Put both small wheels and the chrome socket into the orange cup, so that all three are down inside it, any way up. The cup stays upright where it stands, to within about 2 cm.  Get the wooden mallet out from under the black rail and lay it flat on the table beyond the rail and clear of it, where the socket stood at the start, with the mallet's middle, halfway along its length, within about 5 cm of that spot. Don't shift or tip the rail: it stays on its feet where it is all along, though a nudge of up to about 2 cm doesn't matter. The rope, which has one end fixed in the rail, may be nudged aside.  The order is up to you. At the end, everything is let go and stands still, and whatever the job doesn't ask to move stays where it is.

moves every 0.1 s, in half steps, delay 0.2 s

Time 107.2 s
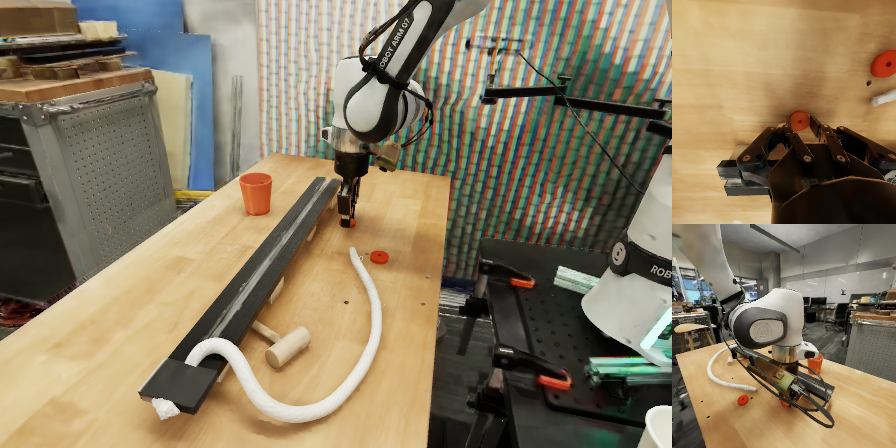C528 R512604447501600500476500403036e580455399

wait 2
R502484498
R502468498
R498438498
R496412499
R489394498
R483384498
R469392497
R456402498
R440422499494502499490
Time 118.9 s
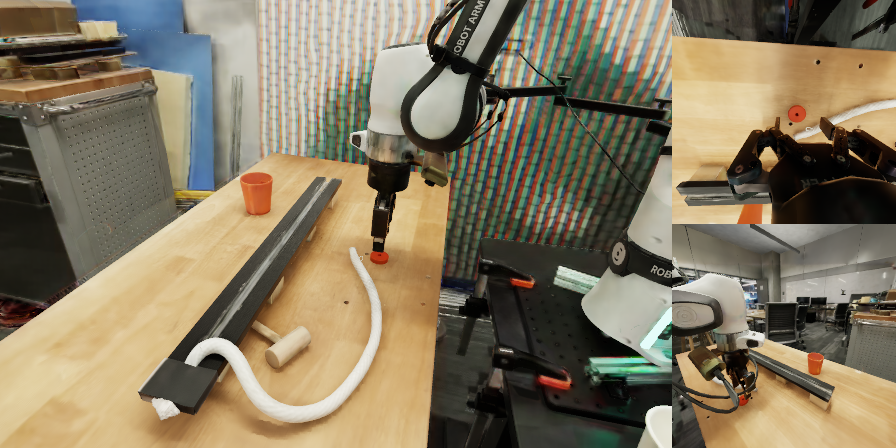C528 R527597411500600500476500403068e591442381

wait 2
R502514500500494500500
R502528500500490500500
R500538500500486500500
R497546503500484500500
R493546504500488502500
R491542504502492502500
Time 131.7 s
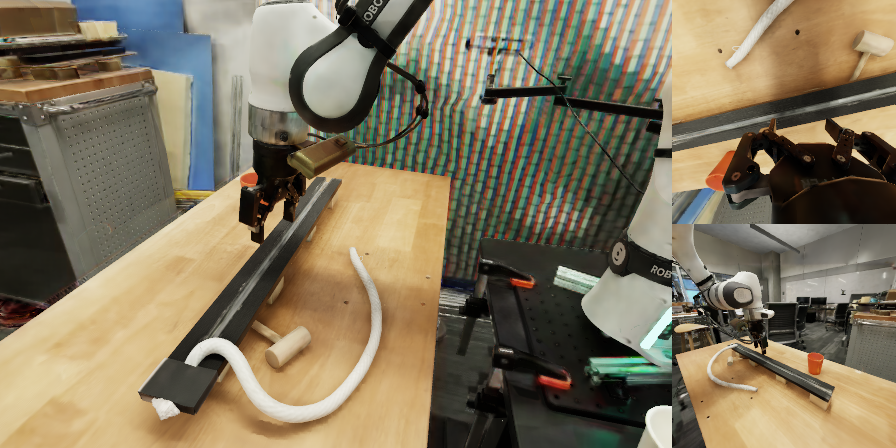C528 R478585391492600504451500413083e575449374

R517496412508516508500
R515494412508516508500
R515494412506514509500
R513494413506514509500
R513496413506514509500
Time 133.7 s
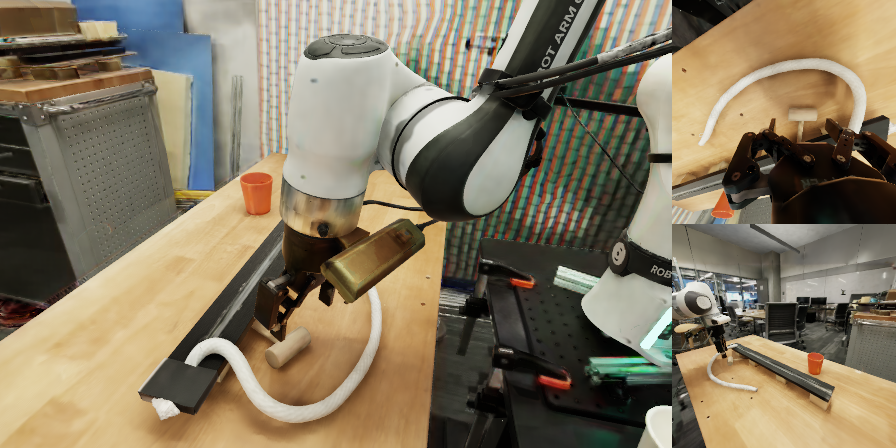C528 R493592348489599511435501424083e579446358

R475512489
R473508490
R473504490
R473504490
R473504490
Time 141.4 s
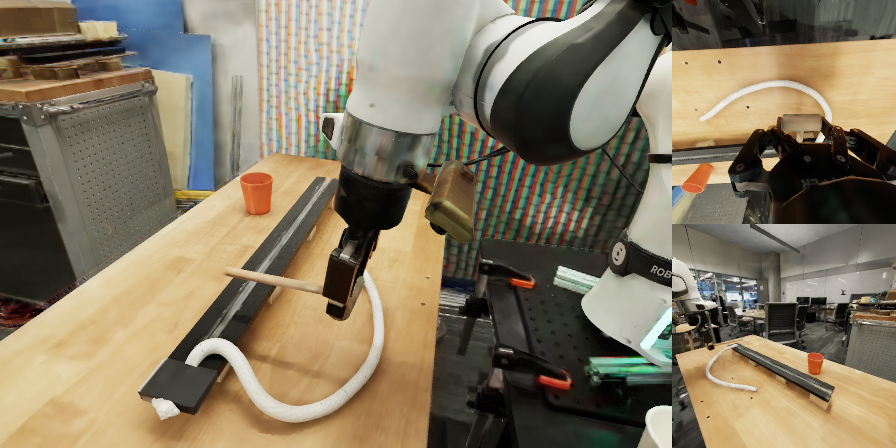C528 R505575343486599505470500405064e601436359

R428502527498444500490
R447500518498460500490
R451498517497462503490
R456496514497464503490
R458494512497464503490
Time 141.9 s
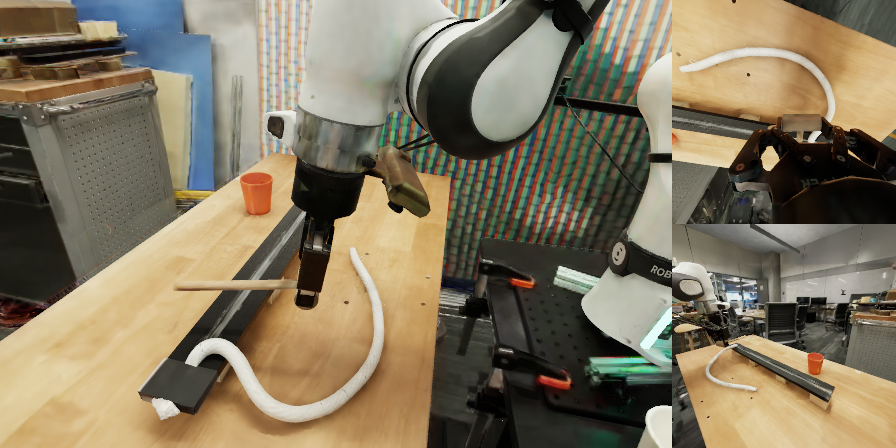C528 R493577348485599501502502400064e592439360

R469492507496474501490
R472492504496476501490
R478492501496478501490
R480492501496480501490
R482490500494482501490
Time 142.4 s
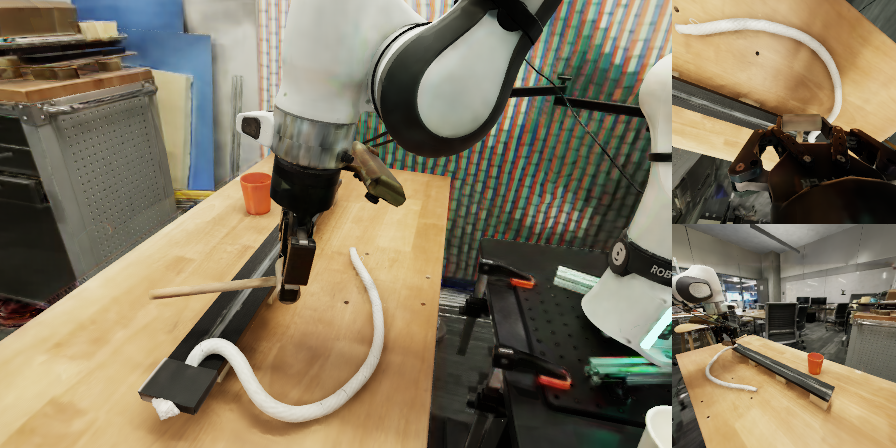C528 R487577351484599499517502402064e588441360

R482490500494482501490
R482490500494482501490
R482490500496482499490
R487490499496486499490
R495490495496492499490
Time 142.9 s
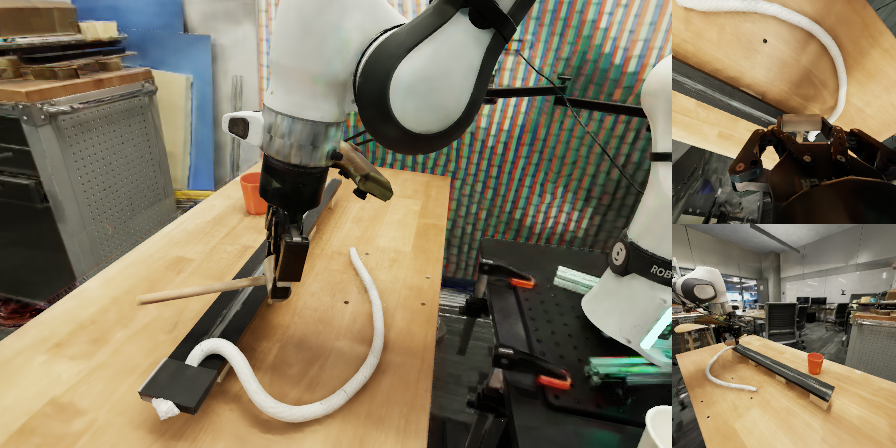C528 R483578352483598497528502404064e585442361

R501488494496494499490
R505488493496496499490
R505486493496496499490
R505486495496496499490
R503486495496496499490
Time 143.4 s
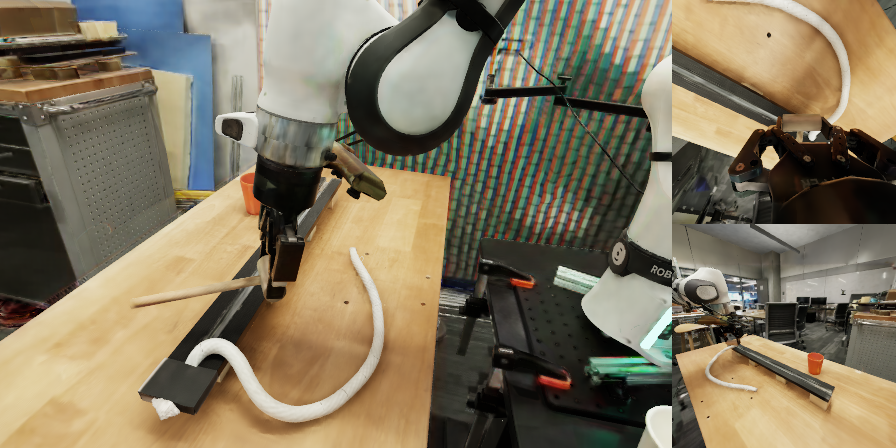C528 R482578352483598497530502405064e584443361

R506488499
R506488501
R506490501
R506494499
R506498499
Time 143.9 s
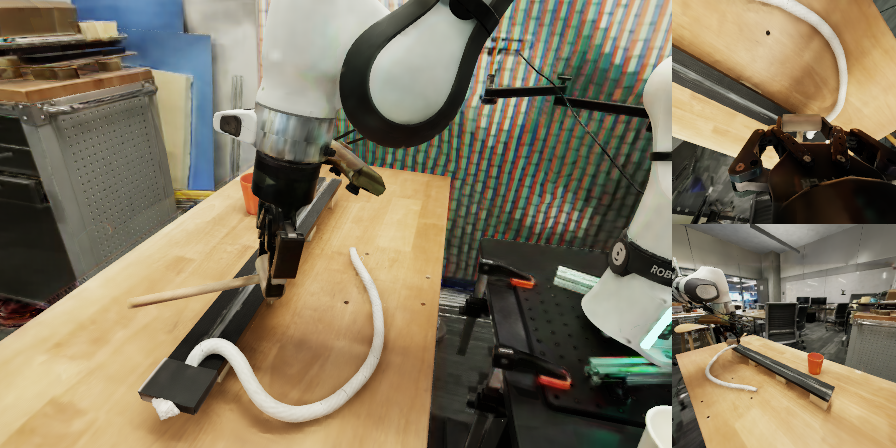C528 R481577352483598494532500405064e585442362

R504500499
R504502501
R504504501
R504502501
hold
hold
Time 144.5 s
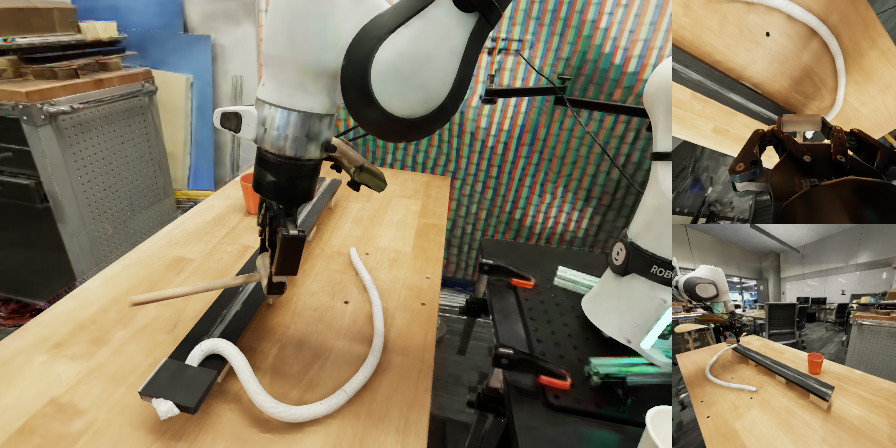C528 R482576352484598494532500405064e585442362

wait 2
R479502509500484500490
R460504515500468500490
R444506523500456500490
R428510525500450498490
R421518522500448498490
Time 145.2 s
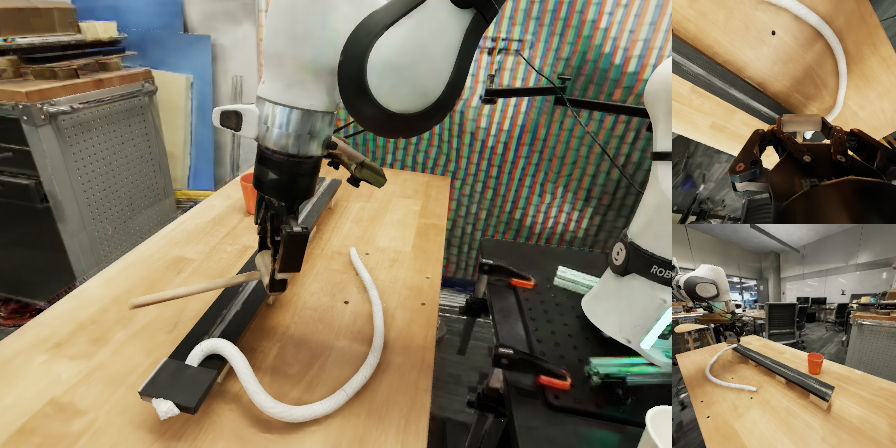C528 R481576353483598493540501409064e585442362

R417524521498446498490
R416526517498446498490
R414526520497446497490
R414526520497446497490
R412526520498446498490
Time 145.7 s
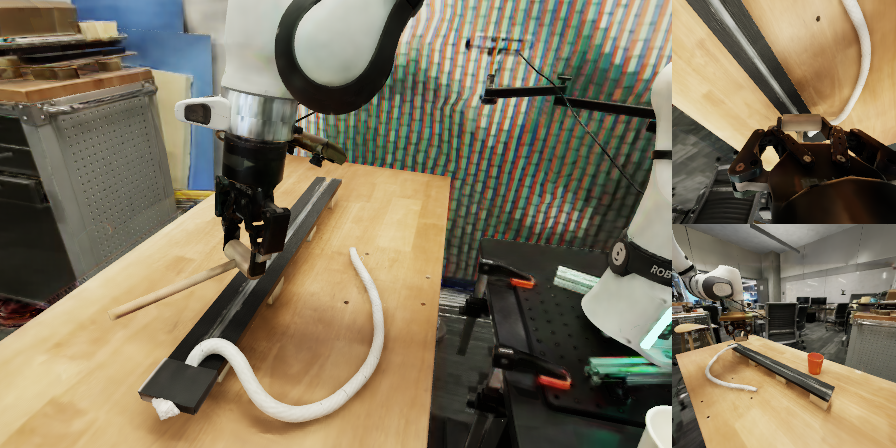C528 R470575359487598488571501429064e577447367

R413528522500444498490
R415532524500444498490
R416536525502444498490
R416540527502444498490
R418548529502444498490
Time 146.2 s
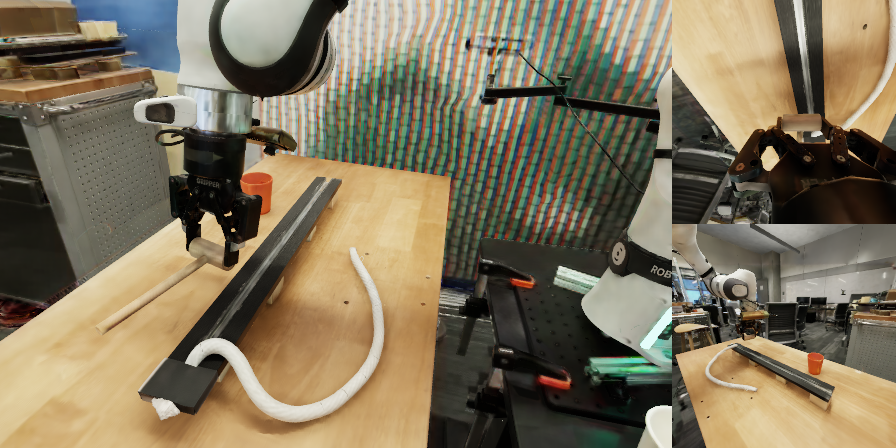C528 R458576362492598483590500457064e568455372

R420556528502444498490
R426566527502446498490
R432574526502446500490
R440582524502454500490
R449588520502462500490
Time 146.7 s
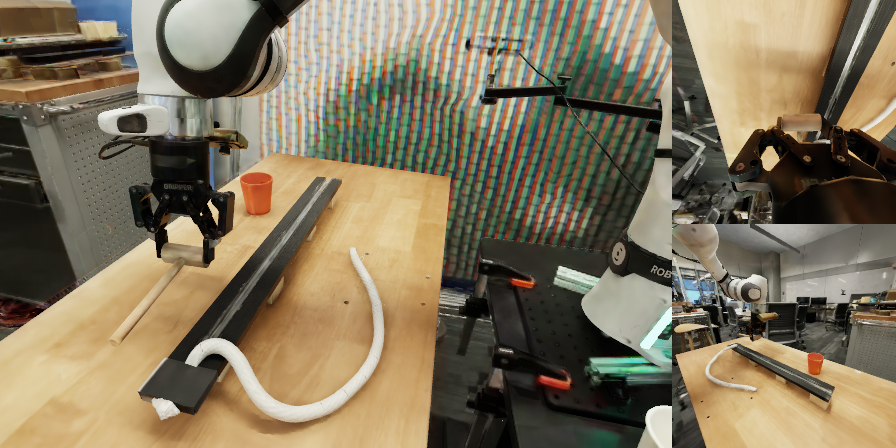C528 R448581366498598481600500491064e558466376

R459592518502476498490
R466592514502486498490
R474590512502492498490
R480586511
R484576510
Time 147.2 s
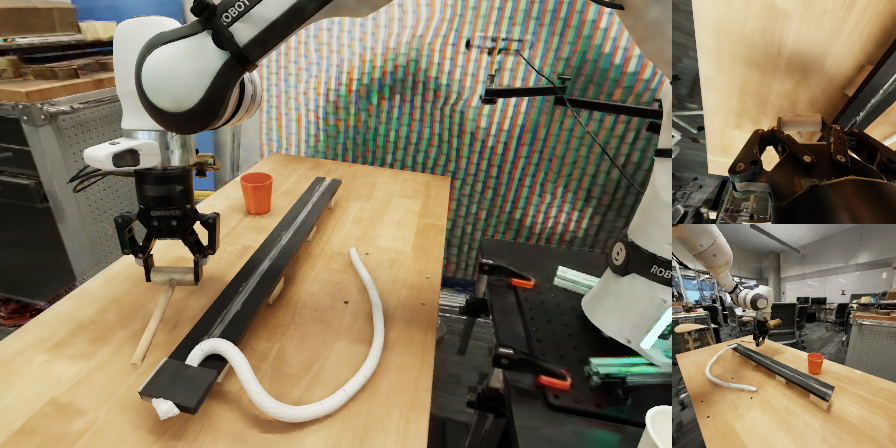C528 R443592367501598481600500506064e551476379

R484566510
R483554508
R483546508505498503490
R483540508505498503490
R483536508507498503490
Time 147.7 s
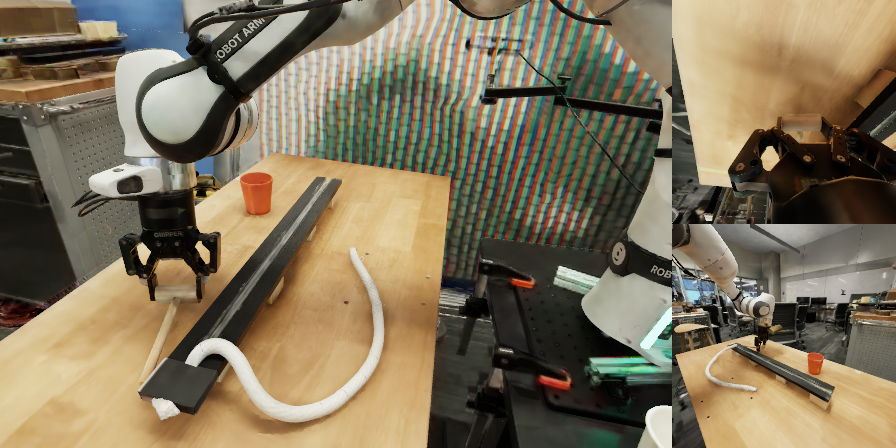C528 R443600368503598480600499508064e548482379

R483532508507498503490
R485532507505500503490
R485532506505500503518
R487532505505500503518
R489528505504500501518
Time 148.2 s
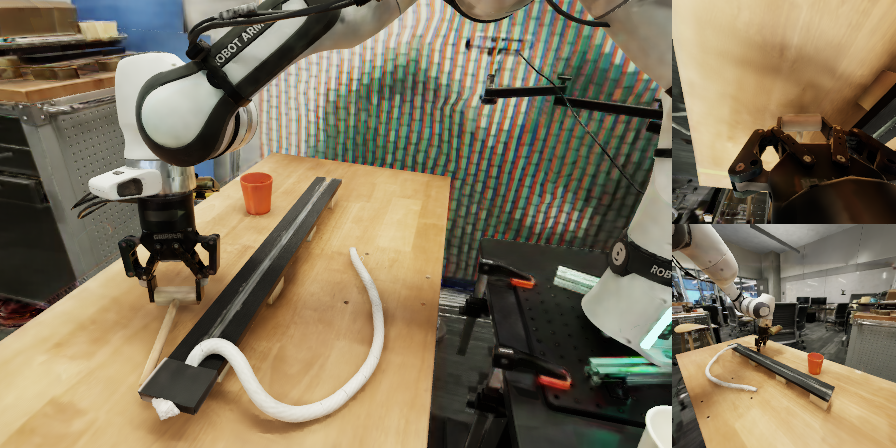C528 R443601368503598480600499508064e548483379

R490522502504500501511
R494510501
R496502501
R500496502
R502494502
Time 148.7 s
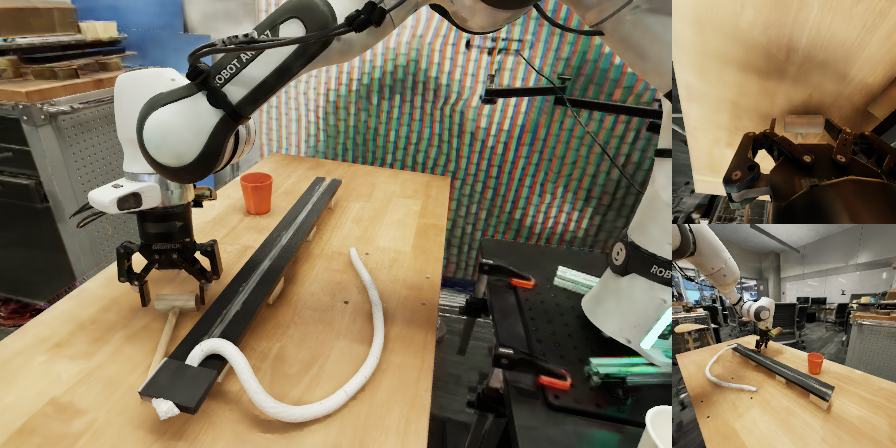C528 R441605368502598482600500509082e547486379

R504496501
R504496501
R506498501
R506498501
R506482501
R506466501
R506446501
R508432500
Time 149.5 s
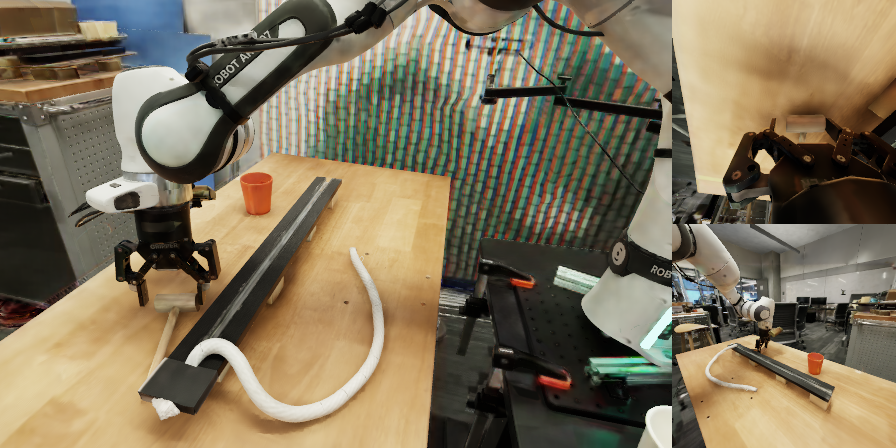C528 R440604369501598482600501508082e547486379

R514424499
R518422498
R519424496
R521428495497500495500
R523436495497500495500
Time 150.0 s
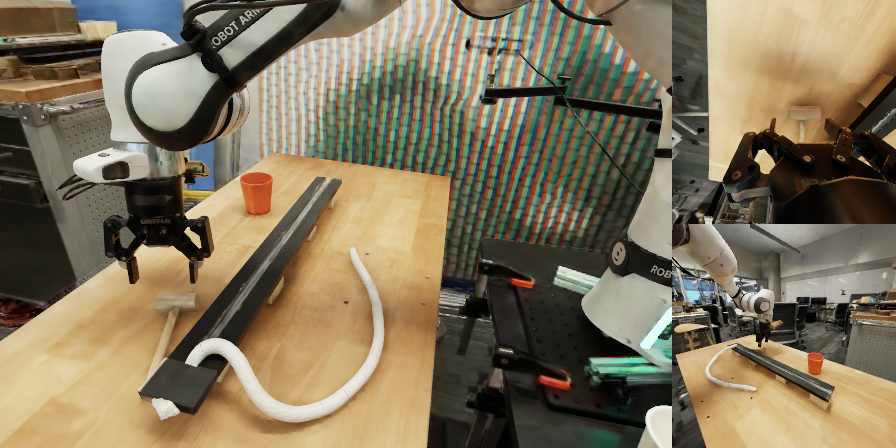C528 R438592369499599484600502508082e549481379

R523442495495500495500
R523460495495500495500
R523476495495500495500
R523490495495500495500
R523496493495500495500
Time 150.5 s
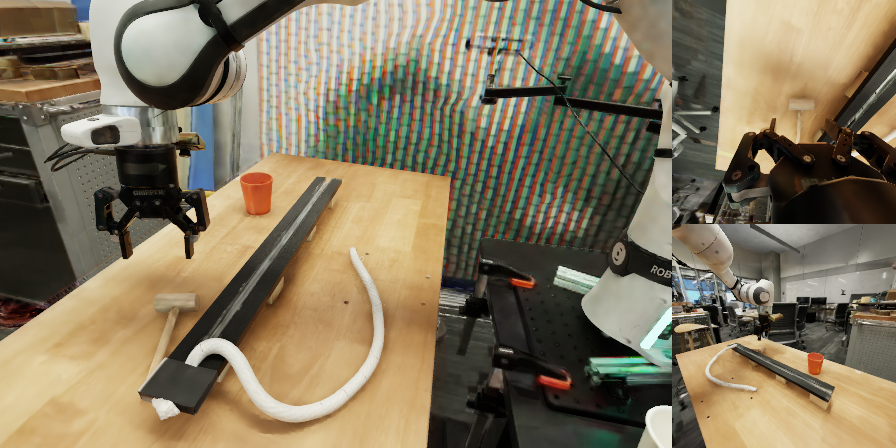C528 R438583369500599485600502508082e551476378

R521496493495500495500
R517494494495500497500
R511492495
R505492497
R503496497
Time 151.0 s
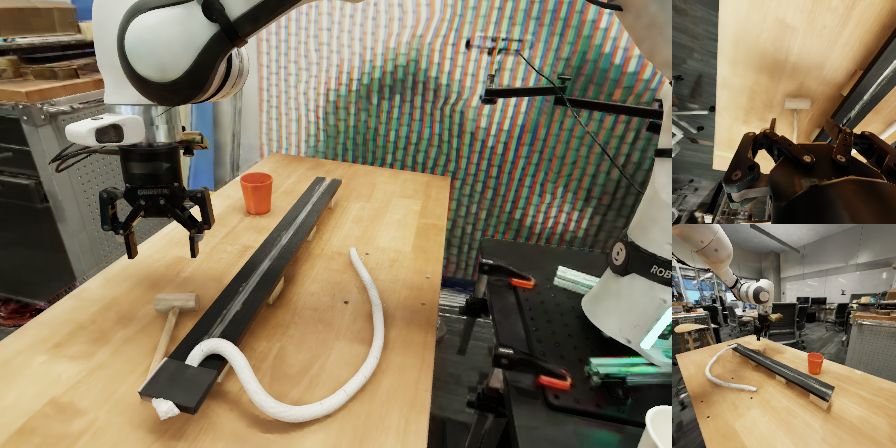C528 R441583369502599483600500508082e552475379

hold
hold
hold
R496502501
R496502501
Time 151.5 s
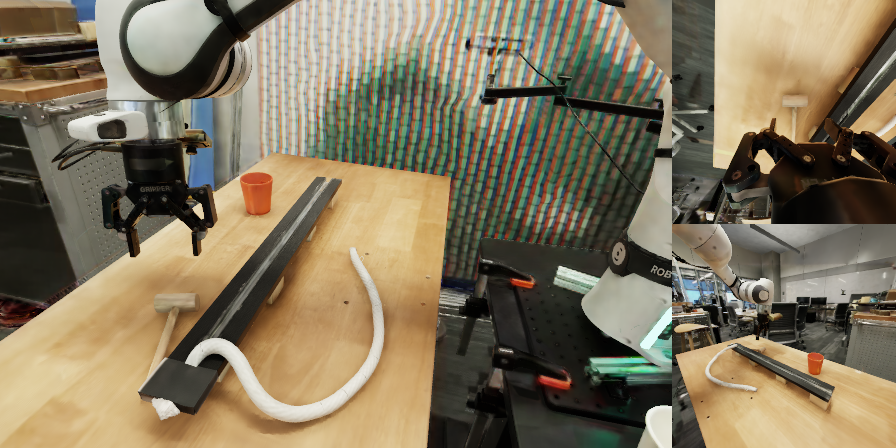C528 R442582368502598482600499508082e552474379

R496500501
R494500501
R496502501
R496502501
R494500501
R494500501
R496502501
R496500501
R496500501
R496500501
R496502501
R496502501
R496502501
R496502501
R498502500
R498504500
R498504500
R498504500
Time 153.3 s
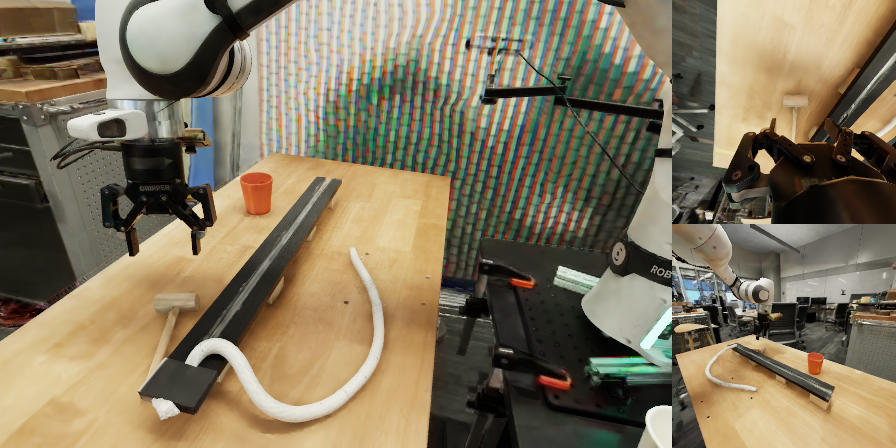C528 R441582369502598482600500509082e552474379

hold
hold
hold
hold
hold
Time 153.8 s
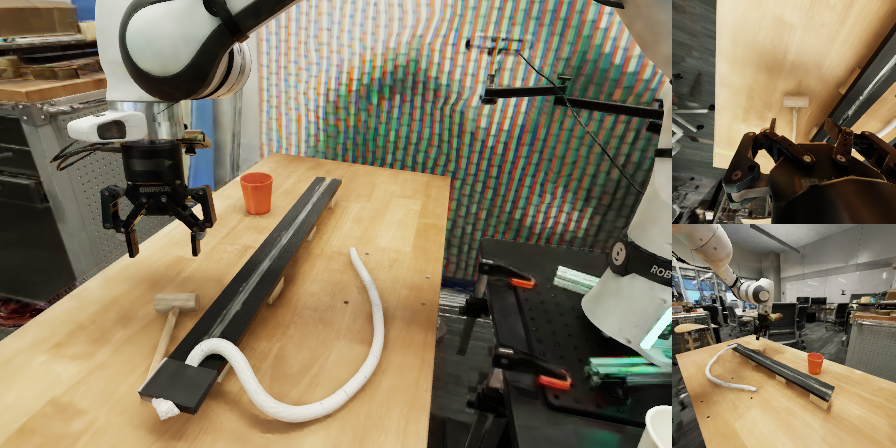C528 R441582369502598482600500508082e552475379

done
